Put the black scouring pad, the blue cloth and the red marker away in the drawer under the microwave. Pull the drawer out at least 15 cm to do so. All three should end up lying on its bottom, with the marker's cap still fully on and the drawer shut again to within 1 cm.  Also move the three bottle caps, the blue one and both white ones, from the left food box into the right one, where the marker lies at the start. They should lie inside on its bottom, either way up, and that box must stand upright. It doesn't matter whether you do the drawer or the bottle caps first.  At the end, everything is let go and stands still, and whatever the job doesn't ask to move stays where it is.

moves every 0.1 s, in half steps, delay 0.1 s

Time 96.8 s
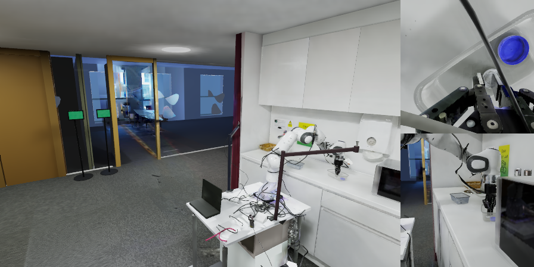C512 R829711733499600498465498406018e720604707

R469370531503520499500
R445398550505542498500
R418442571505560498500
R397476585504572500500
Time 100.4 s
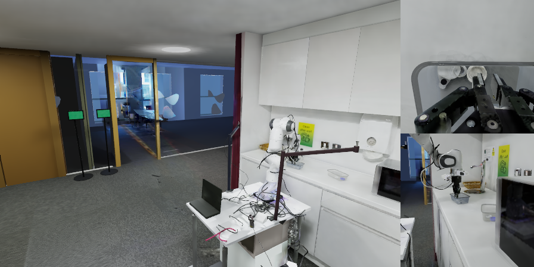C512 R751711799499600500434499575018e683586723

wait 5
R501504498
R501508498500498500500
R501512498
R500516500
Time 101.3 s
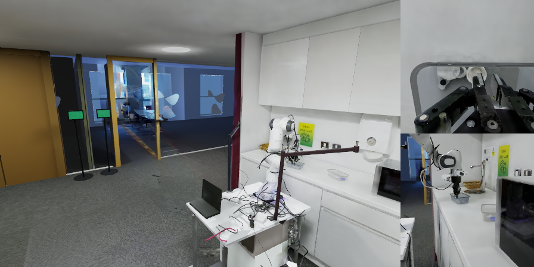C512 R751712799499600500433499575018e683586723

R500518500
R500518500500496500500
R500516500
R500516500
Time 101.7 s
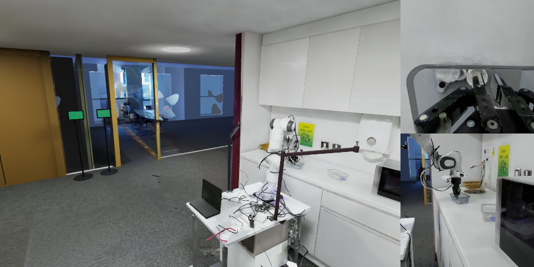C512 R751714798500600500433500574018e684586724

R500510500
R500506500
R500504500500498500482
R500502500500500500482
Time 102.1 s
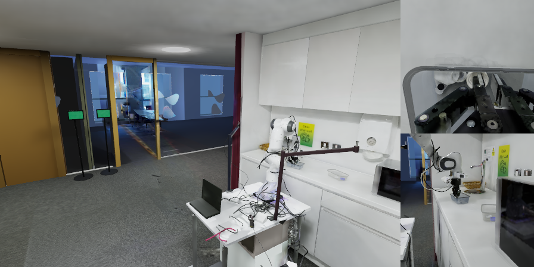C512 R751716798499600500432500573014e685587724

R500502500500500500485
R500502500500500500494
R500502500500500500494
R500502500500500500494
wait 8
R502472501
R504442502
R505400503
